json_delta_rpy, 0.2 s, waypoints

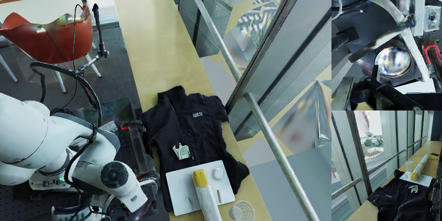R 257 -177 210, 0 1 -100, 33 94 1, 85. Camera 361 -319 1133, 11 44 -89, 97 -25 0

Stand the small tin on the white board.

{"arm": {"position": {"x": -1.5, "y": -6.5, "z": -8.2}, "rotation": {"roll": -0.2, "pitch": -0.2, "yaw": 0.2}}}
